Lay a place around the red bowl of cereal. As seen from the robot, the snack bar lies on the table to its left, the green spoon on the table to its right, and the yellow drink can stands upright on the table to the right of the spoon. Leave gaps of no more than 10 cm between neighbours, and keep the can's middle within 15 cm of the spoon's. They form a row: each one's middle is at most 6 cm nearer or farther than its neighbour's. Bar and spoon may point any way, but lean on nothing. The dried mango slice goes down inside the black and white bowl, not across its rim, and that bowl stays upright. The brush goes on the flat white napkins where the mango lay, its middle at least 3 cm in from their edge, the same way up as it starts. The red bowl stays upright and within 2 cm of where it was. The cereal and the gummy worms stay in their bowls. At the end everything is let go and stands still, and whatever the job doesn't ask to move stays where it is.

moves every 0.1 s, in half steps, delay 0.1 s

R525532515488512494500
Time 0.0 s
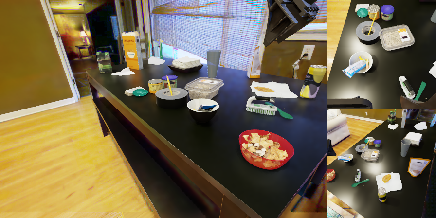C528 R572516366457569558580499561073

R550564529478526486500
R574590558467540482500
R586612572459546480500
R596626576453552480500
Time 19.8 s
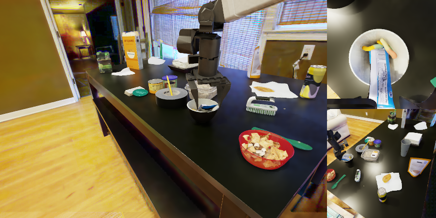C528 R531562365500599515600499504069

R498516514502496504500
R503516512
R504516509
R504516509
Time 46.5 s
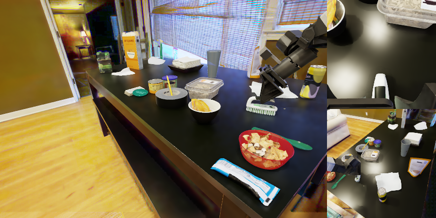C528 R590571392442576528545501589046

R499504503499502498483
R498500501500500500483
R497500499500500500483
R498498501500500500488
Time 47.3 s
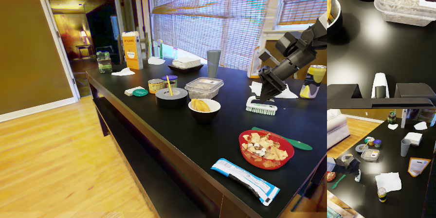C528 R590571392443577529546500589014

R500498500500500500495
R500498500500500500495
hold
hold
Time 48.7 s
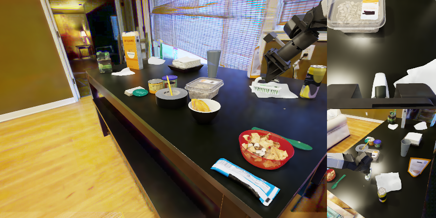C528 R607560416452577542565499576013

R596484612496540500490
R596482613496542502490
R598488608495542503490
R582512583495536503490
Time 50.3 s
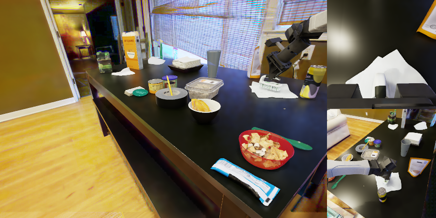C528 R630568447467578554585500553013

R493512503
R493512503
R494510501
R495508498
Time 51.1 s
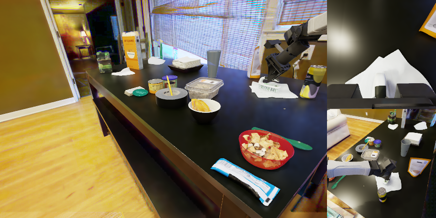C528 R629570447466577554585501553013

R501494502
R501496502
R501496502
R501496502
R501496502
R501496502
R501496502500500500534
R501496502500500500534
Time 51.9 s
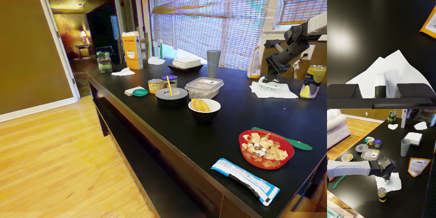C528 R628570447465577554584501554017

R501496502500500500529
R501496502500500500507
R501496502
R501496502
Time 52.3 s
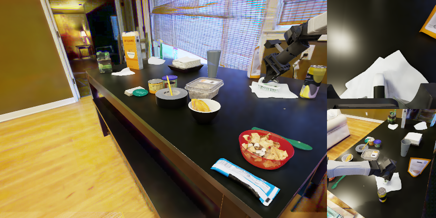C528 R629569447465577554584500554046

hold
R500504496
R501508493
R501474493497500499500
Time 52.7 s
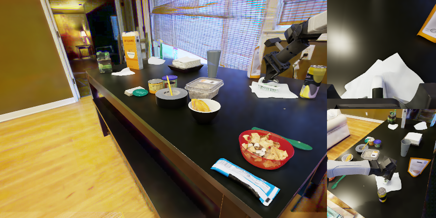C528 R629568448465576555584500554046

R500438496500500500500
R501408497506500499500
R502394499513500498500
R500372491515500499500
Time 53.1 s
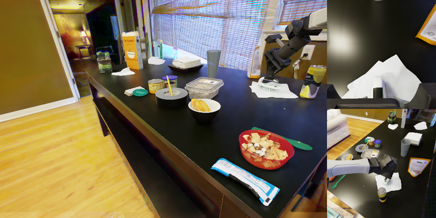C528 R629564448465576555584500554046

R499332489522500500500
R531322476525506501500
R564328463527514500500
R597368438521522501500
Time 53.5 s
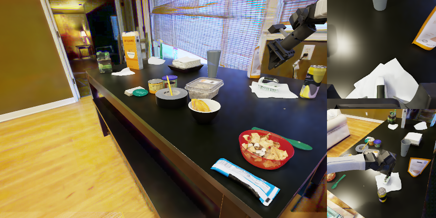C528 R629547445465573559584497554046

R628416421514530502500
R636456408510534502505
R625472400508534503505
R598478395508530503510
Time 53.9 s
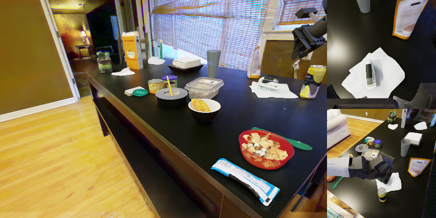C528 R649543429473573563592500539050

R580474398512528501507
R555474420513522498521
R538476440513516498517
R520472473514510498508
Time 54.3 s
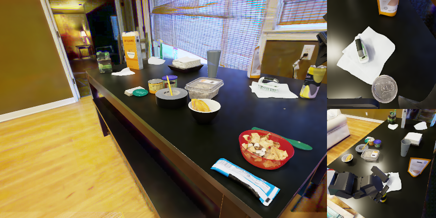C528 R659546413480575563596503527075

R510470489514506498500
R508464498513504496500
R509462500513504496500
R509462500513504496500
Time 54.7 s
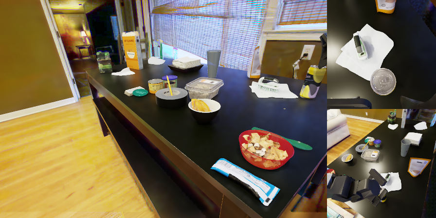C528 R660547412480574564596503527074

R508462498512504497500
R508464498512504497500
R506476499508504498500
R504492498
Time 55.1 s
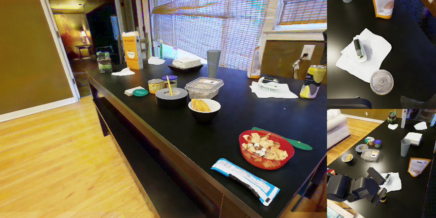C528 R661541412482571568597500525074

R499506498
R498512496
R498510496
R499508498
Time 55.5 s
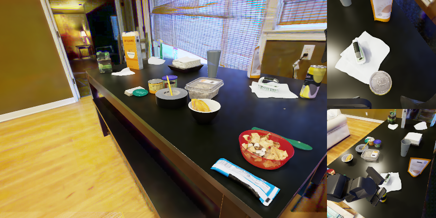C528 R661541412482570569597500525074

R499508498
R499508498
R499506498
R499506498
R499506498
R499506498
R497540508
R494572516
R489598541
R485610561
R485584567
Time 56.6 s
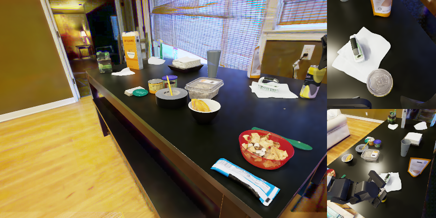C528 R660553414481572567597504524074

R487550562506500495500
R501514548509502491500
R511492541511504490500
R514488533508504489500
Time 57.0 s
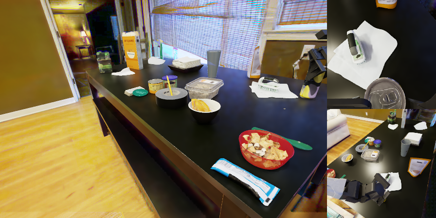C528 R657561418478572566596505526074

R512490530506504490500
R513490527506504490500
R511490528506504490500
R509492524505502493500
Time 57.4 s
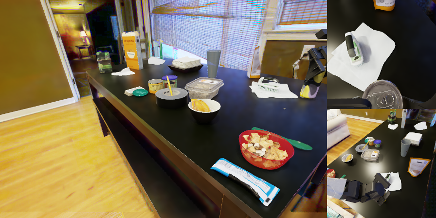C528 R658560420481572567597503525074

R505496515504500494500
R503500505501500497492
R502502499499500498492
R499502498498500501483
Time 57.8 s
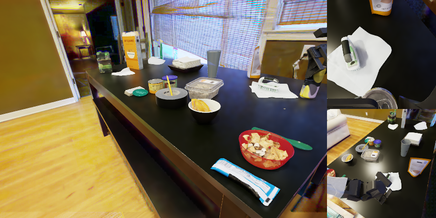C528 R659559422483571569597500524063

R499502498498500501483
R499502498498498501483
R498502496498498501483
R498502496498498501483
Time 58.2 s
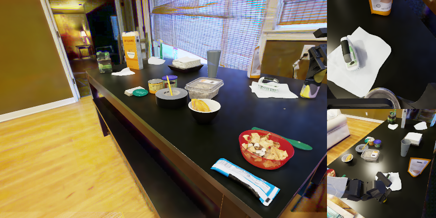C528 R659559423483571569597500524052

R497502495498500501492
R497502495498500501492
R497502495498500501492
R498502496
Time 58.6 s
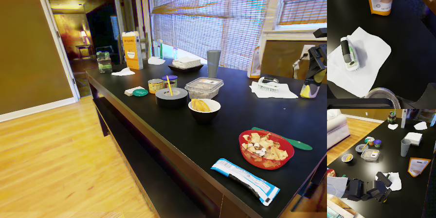C528 R659559423483571569597500524052

R498502496
R498502496
R498502496
R498502496
R498502496
R498502496
R498502496
R498502496
R498502496
R498502496
R498502496
R490448494502498499490
R481392493505498497490
R445394460505496497490
R415396434512496497490
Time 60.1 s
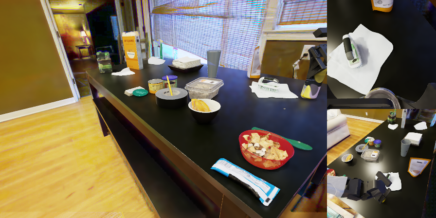C528 R656558419481575564597503524052

R393410416520494495490
R385438404519494498490
R393458411519494498490
R402460421521496499490
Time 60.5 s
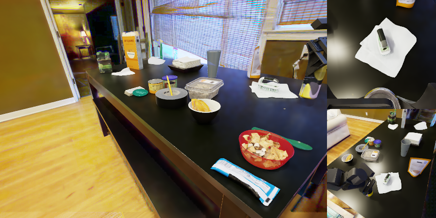C528 R638551401477576561595504531052

R404454429526498499490
R403448431530498499490
R399456424524498500490
R400470412518500500490
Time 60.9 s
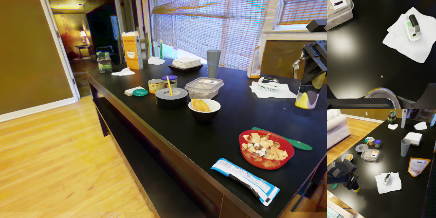C528 R620551382474576559593503537052

R401478410514502502490
R403486404511502504490
R417498429513506505490
R429510454517510507490
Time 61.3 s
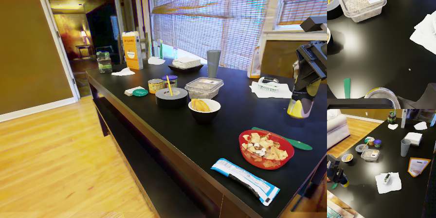C528 R601550365468575559589501546052

R465528488513516505490
R488536512513518505490
R499516536518516509490
R497504546522510509490
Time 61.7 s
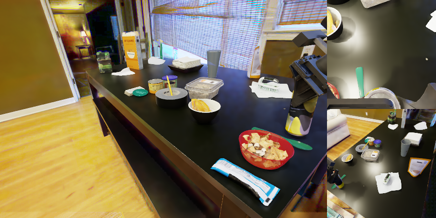C528 R595559355472578555589500545052

R493492546524506513490
R494496538520506510490
R495496531518504509490
R496494524514504506490
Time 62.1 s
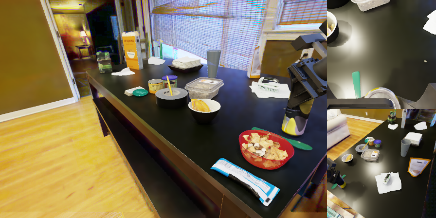C528 R595559359470575559590500544052

R497494521512504507490
R498494519512504506490
R498494519512504506490
R498494519512504506490
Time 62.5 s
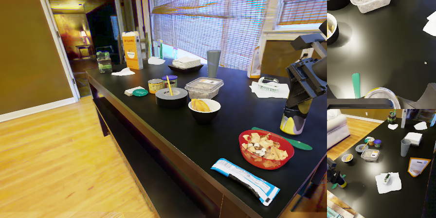C528 R594559359470574560590500544052

R499494516510504506490
R500494513509502505490
R500494509506502504490
R498494505
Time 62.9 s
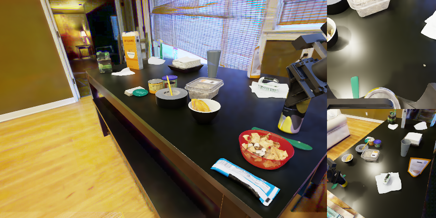C528 R595559361470571563590501543052

R497494504
R499494503
R499494503
R499496503
R498496501
R498496501
R498496501
R498496501
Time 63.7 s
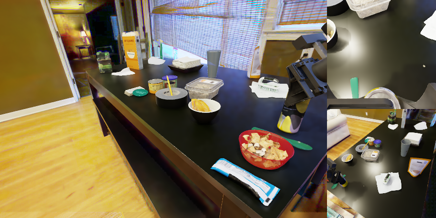C528 R595559361470571563590501543052

R498496501
R498496501
R498496501
hold
hold
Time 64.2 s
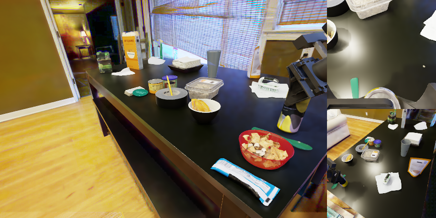C528 R595559361469571564590501543052

hold
R498498501500500500523
R498498501500500500523
R498498501500500500518
hold
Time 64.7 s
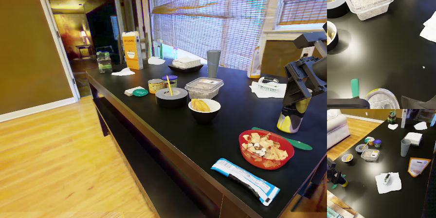C528 R594558361469570565591501543075

R501504497
R501504497
R500476500
R499448503500500500500
R501424502
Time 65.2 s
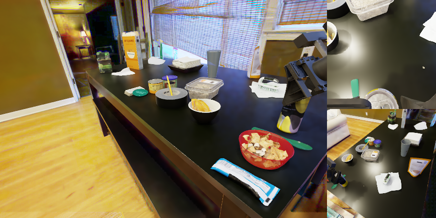C528 R594557362469570565591501542074

R503416496497500499500
R508402485491500495500
R512394474486498494500
R513408472486500494500
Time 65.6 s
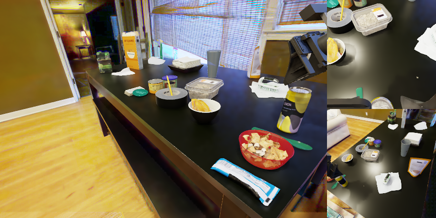C528 R593538365468566568591501543074

R514432469486500494500
R515482466482500491500
R515512466480500490500
R514520473483500493500
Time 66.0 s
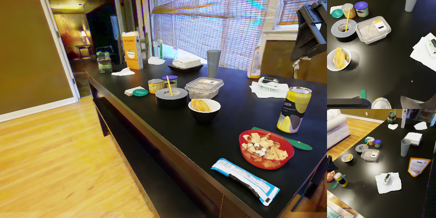C528 R593527364468566568591501542074

R511514481488500493500
R507510488491500495500
R506506488494500496500
R505504493494500496500
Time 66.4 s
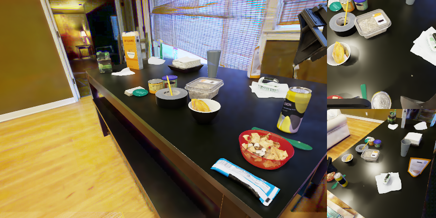C528 R594529362469569565591501542074

R503502496
hold
hold
hold
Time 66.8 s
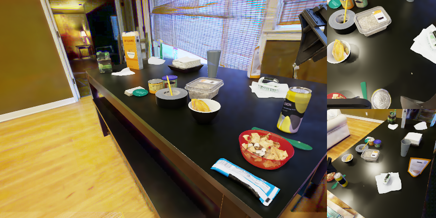C528 R595529361469571564591501542074

hold
hold
hold
hold
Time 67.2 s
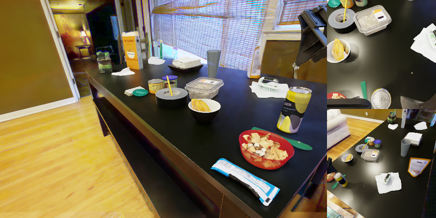C528 R595529361470571563591501542074

hold
hold
hold
hold
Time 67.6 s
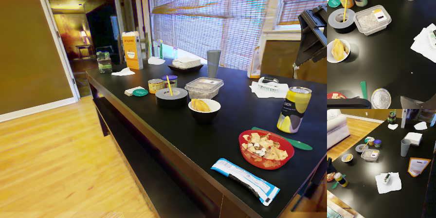C528 R595529361470571563591501542074

hold
hold
hold
hold
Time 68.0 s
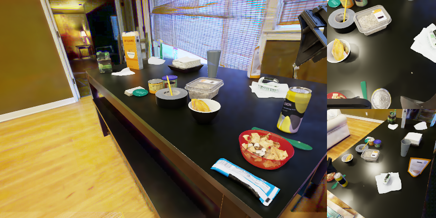C528 R595529361470571563591501542074

done
